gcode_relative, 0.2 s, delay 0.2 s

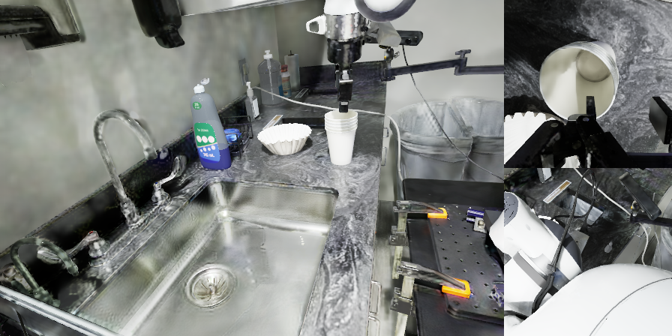R 354 -218 191, 5 -23 -97, -17 96 -23, 49. Camera 280 523 412, 38 -80 -46, -92 -36 -14

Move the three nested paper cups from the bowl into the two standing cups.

G91 G1 X-0.6 Y2.3 Z4.5 A-0.3 B-0.2 C-0.3 S87.4
